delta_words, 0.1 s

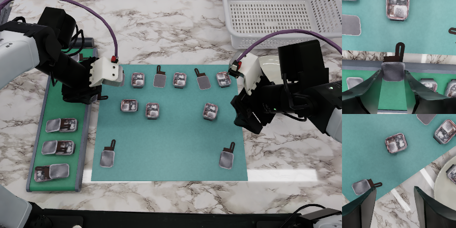R 179 592 266, -52 78 35, 57 1 82, 59. L -202 628 326, 44 90 3, 5 1 -100, 34. Camera 704, 1 92 40, 100 -1 0

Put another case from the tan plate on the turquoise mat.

R right 0 tipaway 0 open 1 L right 38 away 3 tipaway 3 cw 4 tipright 4 close 11
